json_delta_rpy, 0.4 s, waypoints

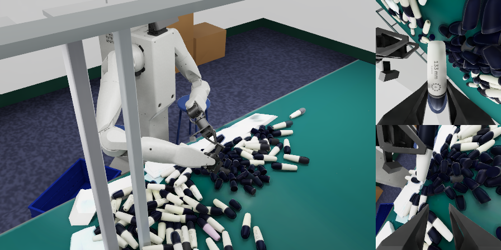R 539 -170 161, -38 63 -68, 92 18 -35, 42. L 489 -43 191, 83 -27 -49, -15 74 -66, 35. Camera 1203 -1325 1304, -47 68 -56, 82 57 0

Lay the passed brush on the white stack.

{"right": {"position": {"x": -0.4, "y": -36.0, "z": -34.2}, "rotation": {"roll": -8.6, "pitch": -13.6, "yaw": 21.4}, "grip": 0.46}, "left": {"position": {"x": -68.4, "y": 31.9, "z": -25.7}, "rotation": {"roll": 8.5, "pitch": 20.3, "yaw": -15.8}, "grip": 0.27}}
